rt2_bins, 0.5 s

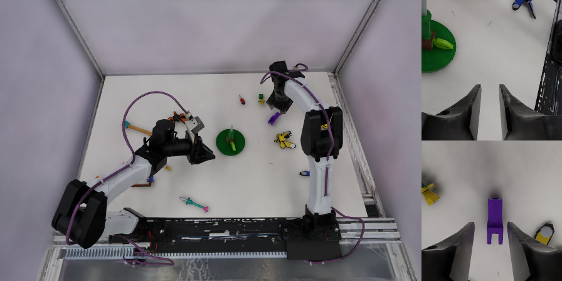R 489 -246 64, 34 -24 -91, -62 -78 -2, 41. L 239 39 159, 22 -92 -33, -84 -35 41, 21. Camera -150 17 968, 48 2 -88, -1 -100 -3

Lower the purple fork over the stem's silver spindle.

0 128 128 128 128 128 129 133 128 128 128 128 128 128 196
